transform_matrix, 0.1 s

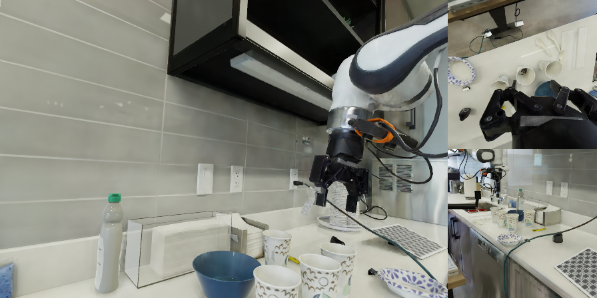R 449 18 235, 5 15 -99, 29 94 15, 88. Camera 237 531 316, 75 -65 7, -66 -75 6
matrix: -0.954 0.295 0.054 0.449 0.300 0.943 0.145 0.018 -0.008 0.155 -0.988 0.235; gripper: 0.088

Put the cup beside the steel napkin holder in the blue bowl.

matrix: -0.878 0.478 -0.012 0.478 0.456 0.845 0.278 0.001 0.143 0.238 -0.961 0.228
